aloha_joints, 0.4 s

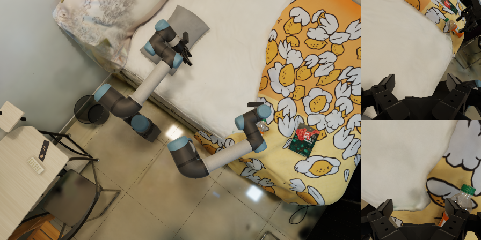R joints -207 -97 98 -93 -89 -65, 463 -327 43, 2 1 -100, 62 -78 1, 85. L joints -181 -90 86 -90 -137 39, 503 196 167, 4 -73 -68, -67 -52 52, 85. Camera -13 -123 1558, 12 10 -99, 61 -79 0
[-3.155, -1.568, 1.498, -1.573, -2.383, 0.674, 1.00, -3.608, -1.687, 1.714, -1.617, -1.548, -1.137, 1.00]

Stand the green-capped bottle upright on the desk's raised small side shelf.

[-3.394, -1.742, 1.740, -2.024, -2.403, -0.006, 1.00, -3.899, -1.656, 1.661, -1.577, -1.572, -1.179, 1.00]
